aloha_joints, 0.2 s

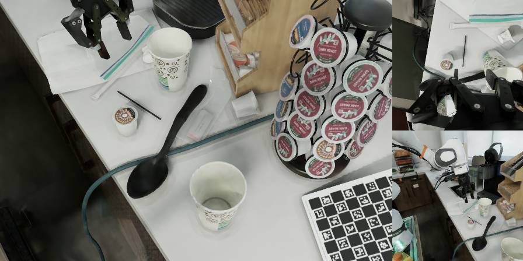R joints -31 -16 23 -145 -14 138 74, 460 -110 152, 9 -28 -96, 96 29 0, 56. Camera 242 -663 719, 33 46 -83, 81 -59 -1
[-0.542, -0.275, 0.400, -2.527, -0.237, 2.413, 1.289, 0.64]

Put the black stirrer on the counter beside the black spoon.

[-0.529, -0.292, 0.393, -2.539, -0.214, 2.398, 1.257, 0.99]
